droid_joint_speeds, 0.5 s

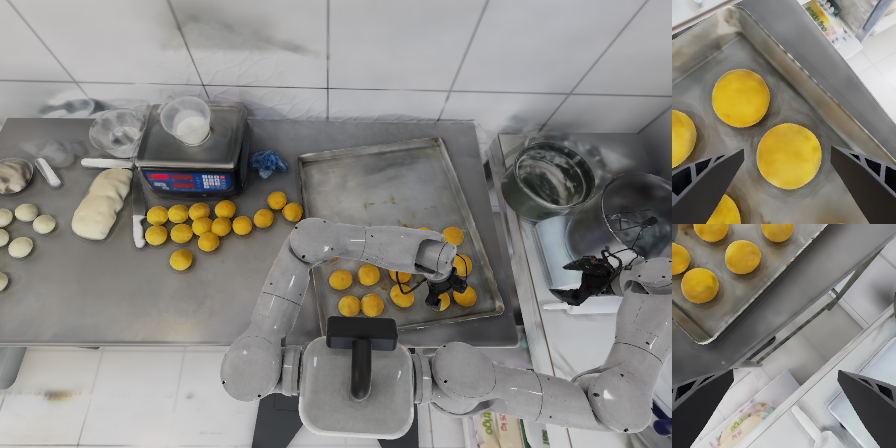R joints -24 10 22 -63 29 1 89, 284 -607 155, 27 34 -90, 79 -61 0, 88. L joints -5 -105 14 -76 -61 43 -39, 242 -284 72, -19 -36 -91, -88 47 -1, 83. Camera -14 49 1135, 41 1 -91, 5 -100 1

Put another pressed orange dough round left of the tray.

[0.00, 0.00, 0.00, 0.00, 0.00, 0.00, 0.00, 0.00, 0.14, -0.05, 0.14, 0.10, 0.08, -0.14, 0.01, 0.07]
